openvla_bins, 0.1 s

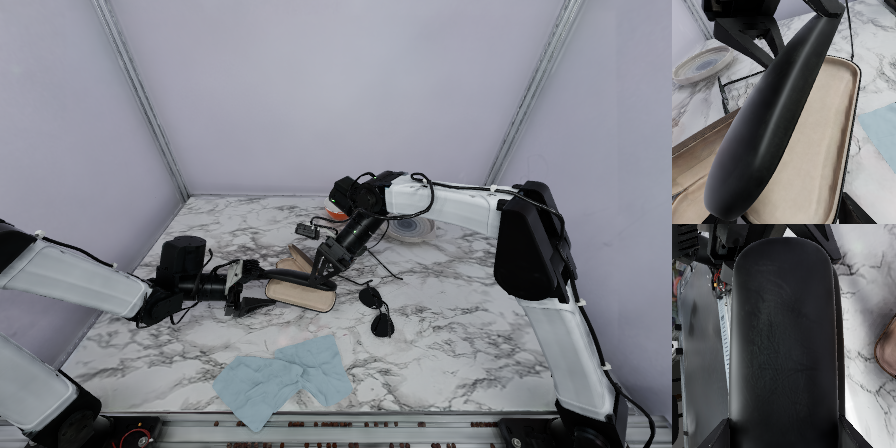R -37 115 544, -64 76 5, 19 10 98, 60. L -148 147 579, 91 13 39, 13 80 -58, 61. Camera 571, 1 -77 -64

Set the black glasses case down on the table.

128 128 128 124 126 129 145 128 128 128 129 128 128 136
